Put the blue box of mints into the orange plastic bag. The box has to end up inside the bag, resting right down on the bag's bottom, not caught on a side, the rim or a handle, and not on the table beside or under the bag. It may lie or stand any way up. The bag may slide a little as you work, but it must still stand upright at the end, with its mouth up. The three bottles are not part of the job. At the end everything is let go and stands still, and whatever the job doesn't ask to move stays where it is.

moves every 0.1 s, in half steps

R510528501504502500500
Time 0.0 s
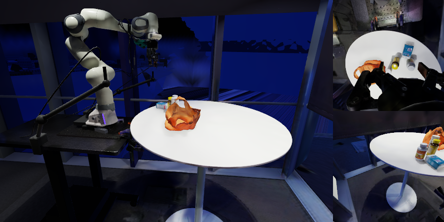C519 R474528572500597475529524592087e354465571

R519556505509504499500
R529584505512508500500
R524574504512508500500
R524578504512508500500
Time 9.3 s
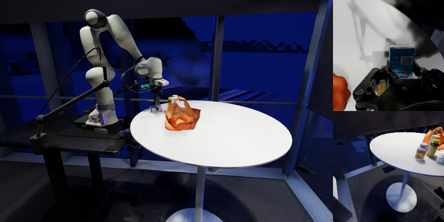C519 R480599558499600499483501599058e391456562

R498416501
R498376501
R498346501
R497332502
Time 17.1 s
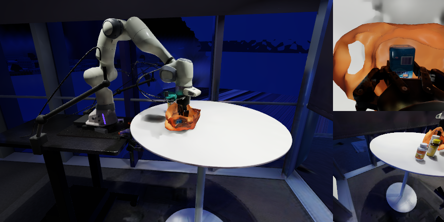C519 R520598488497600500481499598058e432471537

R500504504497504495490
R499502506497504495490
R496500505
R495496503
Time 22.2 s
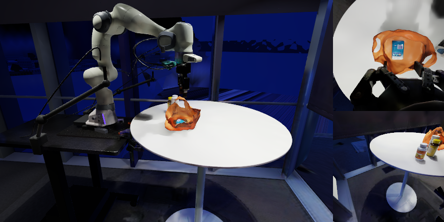C519 R520557486499600499483501598071e418462543

hold
hold
hold
hold
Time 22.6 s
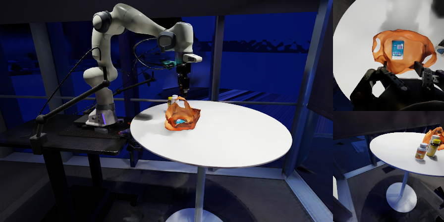C519 R520557486499600499483501598071e418462543

done
